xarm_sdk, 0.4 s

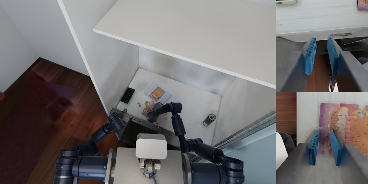R 471 -11 21, 17 43 -89, 92 -38 -1, 17. L 445 169 70, 43 -21 -88, -43 -90 1, 17. Camera -83 37 1326, 51 3 -86, 5 -100 -1
right.set_servo_cartesian([471.4, -10.5, 21.3, -179.4, -27.5, 67.2])
right.set_gripper_position(161)
left.set_servo_cartesian([444.8, 169.4, 69.9, 179.6, -28.6, -25.2])
left.set_gripper_position(154)

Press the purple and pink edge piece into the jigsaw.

right.set_servo_cartesian([465.7, -10.1, 23.1, -177.7, -27.4, 66.4])
right.set_gripper_position(142)
left.set_servo_cartesian([444.9, 169.4, 70.1, 179.6, -28.6, -25.2])
left.set_gripper_position(144)
